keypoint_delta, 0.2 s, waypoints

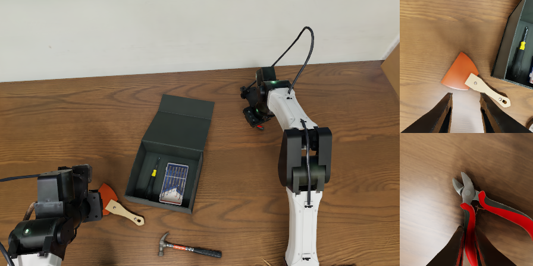R 191 855 493, -9 98 18, 90 0 44, 12. L -287 714 176, -5 87 49, 99 0 11, 28. Camera 870, 0 89 46, 100 0 0

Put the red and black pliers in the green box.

R497487500511499505489499494 L500500500496500499505500500
